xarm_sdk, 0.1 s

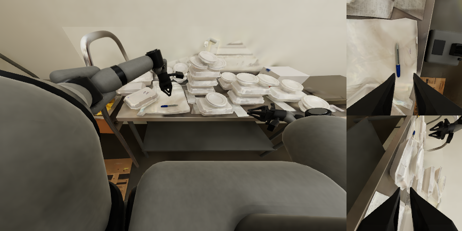R 464 -378 94, 50 82 -29, 15 25 96, 18. L 585 89 144, 4 -26 -96, -99 -13 0, 33. Base. Camera 62 61 481, 70 0 -72, 0 -100 0
right.set_servo_cartesian([464.3, -378.1, 94.2, 106.9, -0.1, 148.8])
right.set_gripper_position(167)
left.set_servo_cartesian([585.2, 88.6, 143.9, -179.9, -15.3, -82.7])
left.set_gripper_position(314)
base.move(0.0, 0.0, 0.0)

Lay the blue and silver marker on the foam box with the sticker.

right.set_gripper_position(174)
left.set_servo_cartesian([585.2, 88.7, 143.8, -179.9, -15.4, -82.8])
left.set_gripper_position(316)
base.move(10.0, -0.9, 0.0)
